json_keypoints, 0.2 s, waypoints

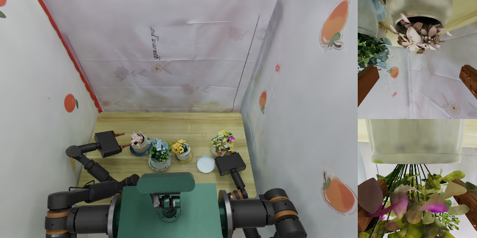R 397 -286 98, 96 21 -19, -22 98 -1, 56. L 446 266 169, 45 -78 -43, 87 50 0, 72. Camera -141 -43 1209, 57 0 -83, -3 -100 -2
{"right": {"points": [281.6, -311.1, 120.6, 404.9, -322.7, 98.1, 388.5, -248.8, 97.7]}, "left": {"points": [392.8, 360.4, 220.5, 486.3, 289.0, 168.7, 406.4, 243.4, 169.1]}}

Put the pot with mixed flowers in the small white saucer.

{"right": {"points": [291.9, -308.6, 119.3, 415.2, -320.9, 96.8, 398.9, -246.2, 96.8]}}
